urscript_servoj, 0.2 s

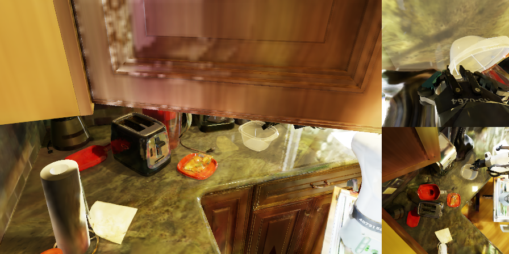R joints 55 -28 -95 -147 28 180 -54, 448 -332 79, 61 -1 -79, 31 92 23, 37. Camera 175 780 678, 47 -74 -48, -84 -54 0
servoj([0.9516, -0.4861, -1.6550, -2.5707, 0.4810, 3.1351, -0.9438])
rq_move(150)

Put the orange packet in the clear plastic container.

servoj([0.6702, -0.3184, -1.3091, -2.5760, 0.5379, 3.0130, -0.7463])
rq_move(34)
